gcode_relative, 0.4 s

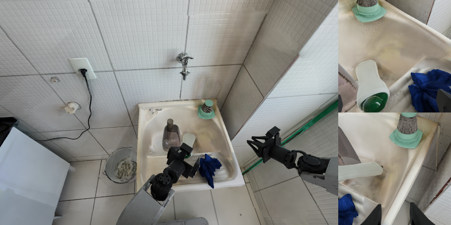R 429 -339 173, 77 39 -51, 46 -89 0, 28. L 406 -56 137, 66 -59 -46, -66 -75 3, 90. Base. Head -5 55. Camera 166 55 784, 59 -6 -81, -9 -100 1

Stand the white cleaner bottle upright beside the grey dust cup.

T1 G91 G1 X0.0 Y0.0 Z0.0 A0.0 B0.0 C0.0 S30.0
T2 G91 G1 X9.6 Y-23.0 Z-15.0 A-4.5 B0.6 C6.6 S89.7
